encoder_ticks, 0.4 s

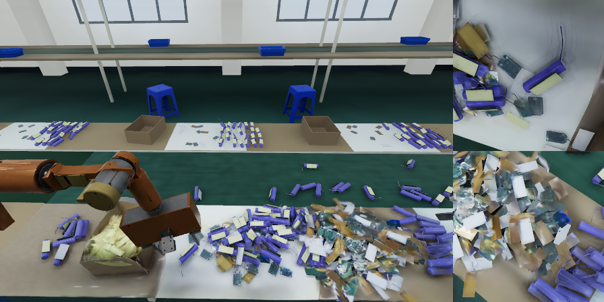R joints 92 -13 -48 -108 92 67 -8, 644 -536 236, 50 35 -79, 59 -81 1, 84. L joints -20 60 -11 -109 -81 82 75, 607 129 136, 4 -21 -98, -16 96 -22, 84. Base. Head 0 35. Camera 289 0 651, 82 1 -57, 1 -100 -1
3100,1897,1497,815,3096,2815,1953,84,1824,2733,1920,810,1130,2976,2907,84,0,0,2048,2048,2443

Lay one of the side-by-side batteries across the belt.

3100,1897,1497,815,3096,2815,1953,84,1824,2733,1920,810,1130,2976,2907,84,20,2,2047,2048,2442
